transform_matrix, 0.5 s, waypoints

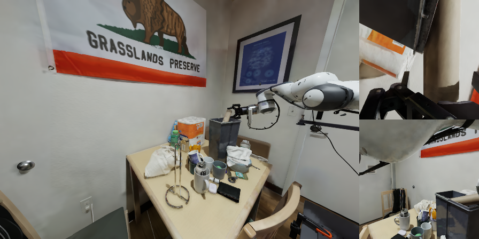R 736 -372 394, 84 50 -22, -1 41 91, 88. Camera 259 574 533, 77 -60 -21, -62 -79 1
matrix: -0.550 -0.007 0.835 0.736 0.759 0.414 0.503 -0.372 -0.349 0.910 -0.223 0.394; gripper: 0.088

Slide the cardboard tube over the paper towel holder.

matrix: -0.544 -0.005 0.839 0.740 0.761 0.419 0.496 -0.372 -0.354 0.908 -0.224 0.393; gripper: 0.084
